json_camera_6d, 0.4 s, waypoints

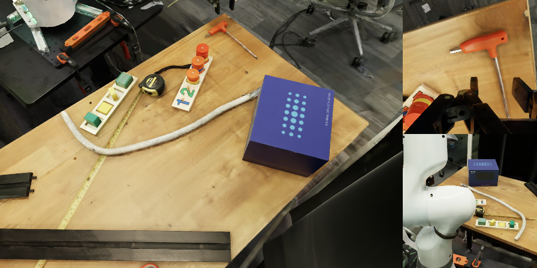R 69 -382 803, 4 54 84, 92 -35 18, 39. Camera 644, 0 -45 -89
{"arm": {"position": [0.069, -0.382, 0.803], "rotation": [-0.391, -0.766, 0.510, 0.919, -0.352, 0.177], "gripper": 0.039}}

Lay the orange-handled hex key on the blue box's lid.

{"arm": {"position": [0.083, -0.394, 0.810], "rotation": [-0.631, -0.622, 0.464, 0.771, -0.567, 0.289], "gripper": 0.039}}
